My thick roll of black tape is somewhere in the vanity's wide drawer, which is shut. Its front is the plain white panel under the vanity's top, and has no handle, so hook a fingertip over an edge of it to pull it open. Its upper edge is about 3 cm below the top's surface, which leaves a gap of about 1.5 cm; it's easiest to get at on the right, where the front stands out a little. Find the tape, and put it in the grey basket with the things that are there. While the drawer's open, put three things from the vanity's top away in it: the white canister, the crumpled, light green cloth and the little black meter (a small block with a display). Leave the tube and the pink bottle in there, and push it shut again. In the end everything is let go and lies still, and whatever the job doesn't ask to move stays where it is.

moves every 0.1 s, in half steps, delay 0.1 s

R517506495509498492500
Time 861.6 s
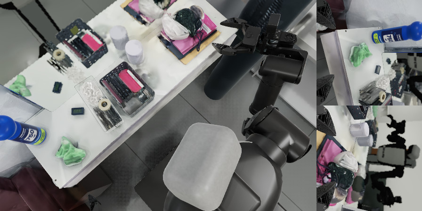C575 R551687376412527539540497592093e596715285 L430691226463558572589501545092e493683127

R536514490518496484500
R564530484528496474500
R583538479537494466500e569486422
R593548479540494463500e579478412
R597558480542494459500
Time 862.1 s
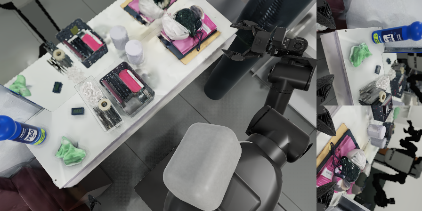C575 R562690373415532542532469589093e604715275 L430691226463558572589501545092e493683127

R580570492542494459500
R566578504541496461500e542476447
R550588517540494463500e543476462
R544602519539492460500
R529602525541492461500
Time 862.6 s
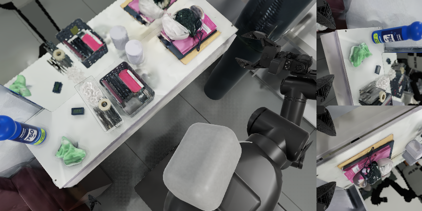C575 R580706373427542554507426567093e615710261 L430691226463558572589501545092e493683127

R522602527541494461500e499500507
R507584523535494469500e494504508
R498572516528494474500
R494544513521496483500
R495526509512498491500
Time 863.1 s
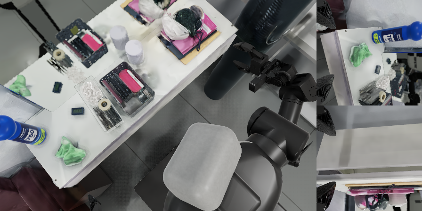C575 R584731379438543565473410535093e613711263 L430691226463558572589501545092e493683127

R498508506505500497500e504498495
Re510494490
hold
hold
hold
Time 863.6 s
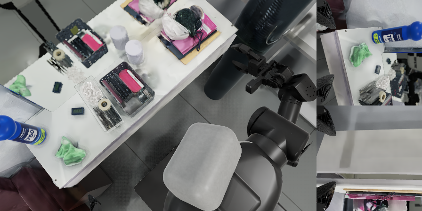C575 R583733380438543566471410531093e612712263 L430691226463558572589501545092e493683127

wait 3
R489510511
R475520521
R469524526
R469522526e499502512
R475518521e509496505
R481518511
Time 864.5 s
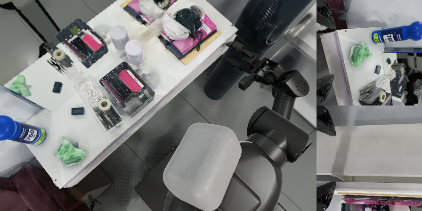C575 R577737386439542567471409531093e610713266 L430691226463558572589501545092e493683127

R488516509
R489512511
R494506508e514494498
R498504503e517492495
R498512499
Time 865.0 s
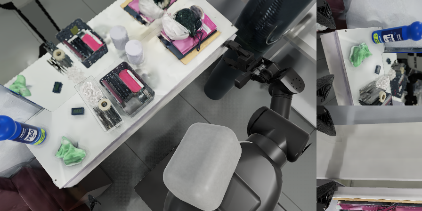C575 R575740388439543567471410531093e611712268 L430691226463558572589501545092e493683127

R498524499
R501520498
R500512497e509494495
R501512496e511494493
R501512496
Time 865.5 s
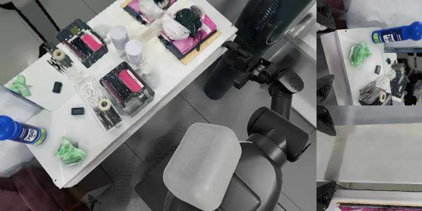C575 R575741389438541567472409530093e613711267 L430691226463558572589501545092e493683127

R501510496
R501510496
R501510496
R501510496
R510510487
R516510480
R523510475
R523512475e532480472
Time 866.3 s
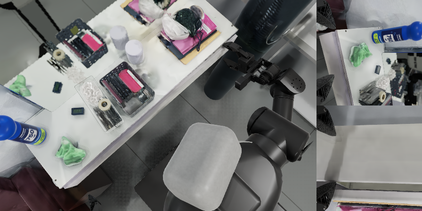C575 R576741387438541567472409530093e614710266 L430691226463558572589501545092e493683127

R523512475e536476470
R524512473
R519508479490500490500
R514506486482500484500
R510504487471500472500e545468508
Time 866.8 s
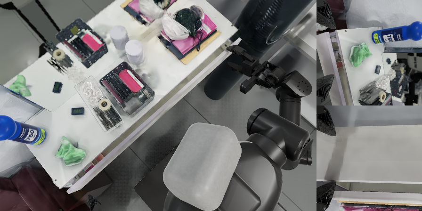C575 R580741382440546565469411534093e621706262 L430691226463558572589501545092e493683127

R511504486462500465500e555462523
R511508480463498463500
R511512480468498467500
R520512468481498482500
R533514455492498494500
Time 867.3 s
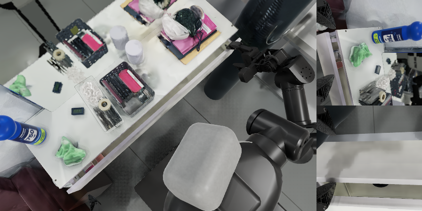C575 R584741379457576548448435556093e629700267 L430691226463558572589501545092e493683127

R550516440495500496500
R558516433
R568516421e527458430
R577516413494500498500e530448424
R580518408494500495500
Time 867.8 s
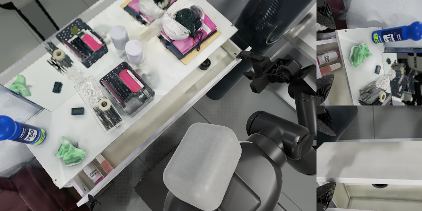C575 R594741368457576548448436556093e633695257 L430691226463558572589501545092e493683127

R578518414495500496500
R566518430494502498500
R556516442494502498500e517454460
R543514455495502496500e516456470
R538514461495502493500
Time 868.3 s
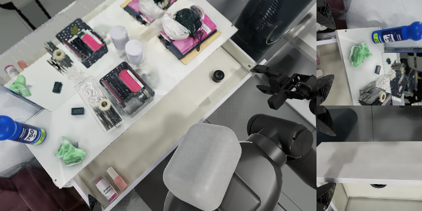C575 R610741350456577547448436556093e637684242 L430691226463558572589501545092e493683127

R524514476495502496500
R516514487
R512514491
R511512493
R511512493
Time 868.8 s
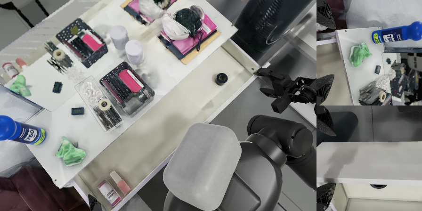C575 R612741347457577547447436556093e638681239 L430691226463558572589501545092e493683127

R511512493
R511512493
R511512493
R509492492
R509470492498500499500
R501438498
R493418502e526444490
R473408509484498498490e551414525
R454408510464496494490
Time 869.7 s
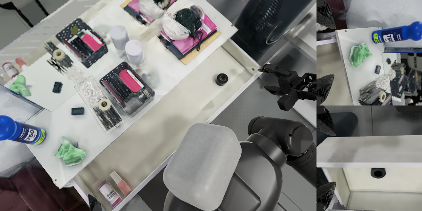C575 R613731346457577546448437557093e641675238 L430691226463558572589501545092e493683127

R433428511459490493484
R430450511459490493488
R423490510459492493493
R416522510459494493500
R408552504457494494500
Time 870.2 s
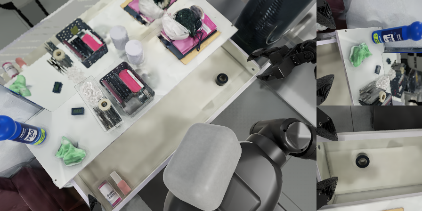C575 R596717350460591511443467575076e653655265 L430691226463558572589501545092e493683127

R407566505457494494500
R428568504461494495500
R449564506467496497500
R472550506477498497500e473506573
R485536506485500496500
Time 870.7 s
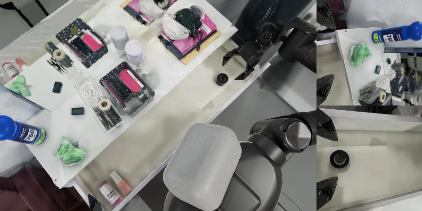C575 R578730351464591479439494579076e650652296 L430691226463558572589501545092e493683127

R493516505493502499500
R498504503
hold
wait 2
R497522498
R497544495
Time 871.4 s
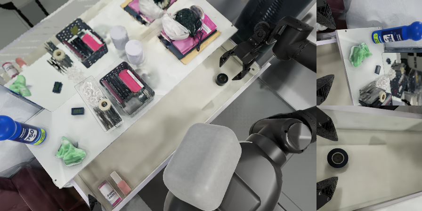C575 R576735352465590474439499579076e647653302 L430691226463558572589501545092e493683127

R501556493
R502556494
R504546495
R504538495
R503522500498498499460
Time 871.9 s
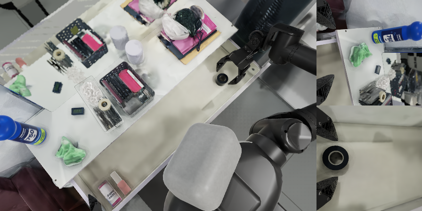C575 R576747351465590474439499579076e645653305 L430691226463558572589501545092e493683127

R503508500498498499460
R500500500500500500460
R498500499500500500460
R498500499500500500460
R500500500500500500460
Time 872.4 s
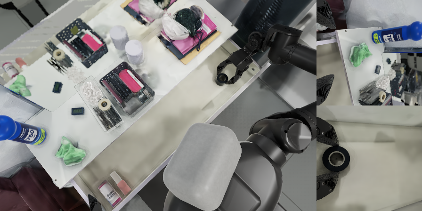C575 R576749351465590473439500579054e645653306 L430691226463558572589501545092e493683127

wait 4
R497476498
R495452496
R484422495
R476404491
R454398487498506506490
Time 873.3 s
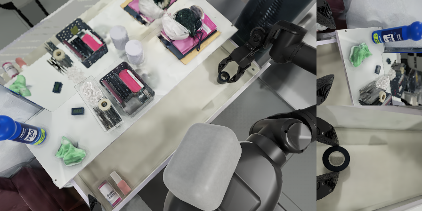C575 R575738349466590472439501579054e646653303 L430691226463558572589501545092e493683127

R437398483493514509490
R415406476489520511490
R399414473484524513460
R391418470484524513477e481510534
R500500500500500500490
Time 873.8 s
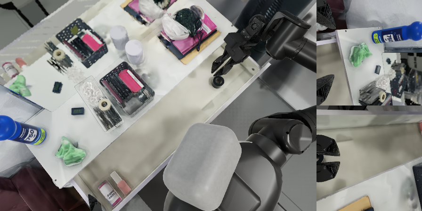C575 R557716344455584470452506588011e647653303 L430691226463558572589501545092e493683127

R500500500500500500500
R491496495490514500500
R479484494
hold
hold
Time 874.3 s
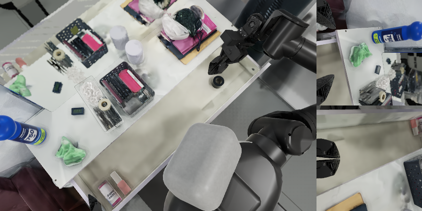C575 R552712342452582469457508590000e646655304 L430691226463558572589501545092e493683127

hold
R518518504504498495519
R535534510508494493519
R561560513511492489540
R579578516514490486540
R568582511511490486540
R554578509511492486533
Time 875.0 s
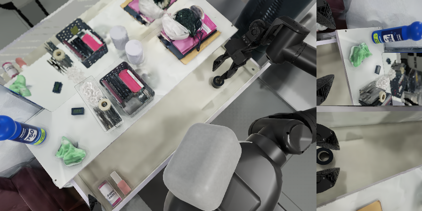C575 R564725346461589475450502587044e648655300 L430691226463558572589501545092e493683127

R535560504507492491525
R523542500505496494515
R512522501502498497507
R504508498
R504502501
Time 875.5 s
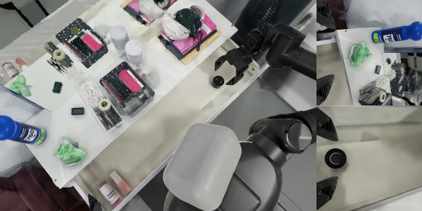C575 R570736347467592479446500584075e648654299 L430691226463558572589501545092e493683127

hold
hold
R503522500
R501544498
R502556494
R504556495
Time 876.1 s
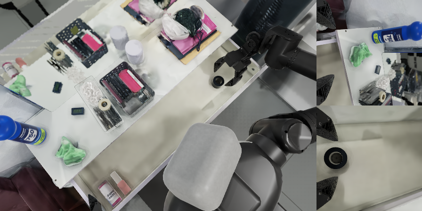C575 R570741347467592479446499584075e647654301 L430691226463558572589501545092e493683127

R504546498
R504536498
R501520498500500497460
R501506498500500497460
R500500500500500500460
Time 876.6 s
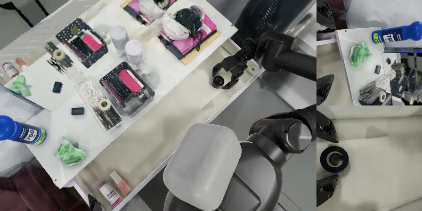C575 R571750347467592479446500584069e646654304 L430691226463558572589501545092e493683127

R498500499500500500460
R500500500500500500460
R500500500500500500460
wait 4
R497478498
R495454496
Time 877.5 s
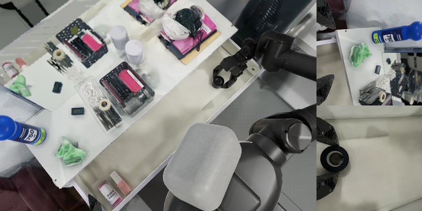C575 R571749347468592478446501584054e646654303 L430691226463558572589501545092e493683127

R488428499
R484412495
R467406494499504504490
R453408491497508508490
R427408486491516511490
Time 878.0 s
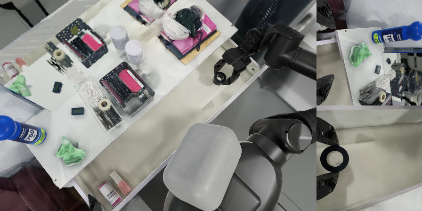C575 R566731344467591477448502585054e647654301 L430691226463558572589501545092e493683127

R410408482487522513490
R396410479486520514490
R395414478488522516490e468506554
R395416478488522516490e461502559
R393416474486520514490
